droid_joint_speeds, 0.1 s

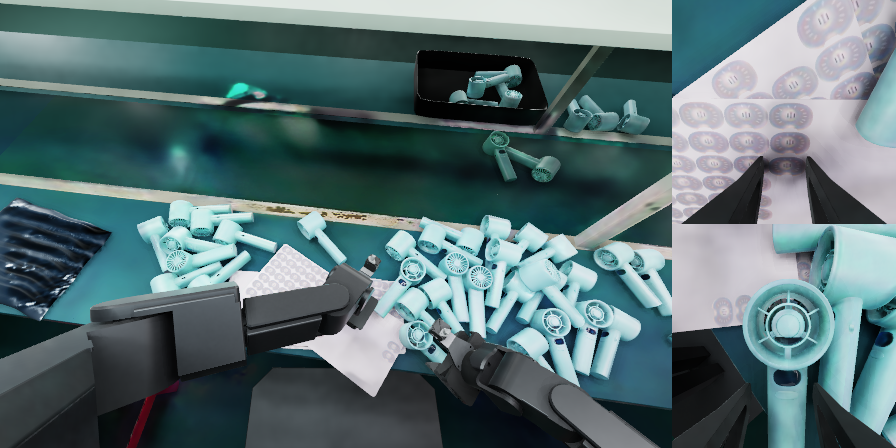R joints 21 35 30 -102 -13 13 38, 286 -174 41, 30 35 -89, 75 -66 -1, 47. L joints 25 -12 -83 80 41 38 -69, 378 3 16, 0 0 -100, -56 -83 0, 33. Torso joints 20. Base. Camera 217 26 674, 50 0 -87, 0 -100 0

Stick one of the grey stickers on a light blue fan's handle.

[-0.08, -0.09, 0.05, 0.16, 0.05, 0.02, -0.07, 0.52, 0.04, -0.05, -0.03, 0.20, -0.04, 0.13, -0.25, 0.74, 0.000, 0.000, 0.000, 0.00]
